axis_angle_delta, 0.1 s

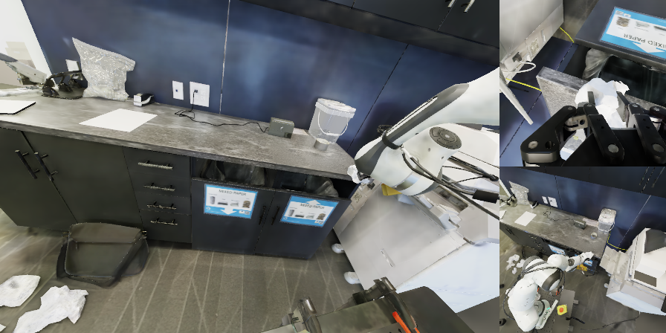R 575 -327 54, 54 -35 -77, 12 93 -34, 33. Camera 122 343 380, 81 -26 -53, -19 -97 18

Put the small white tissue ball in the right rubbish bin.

position: -2.4 2.8 -0.6; rotation: 0.67 -0.68 -0.30 5.7; gripper: 0.0
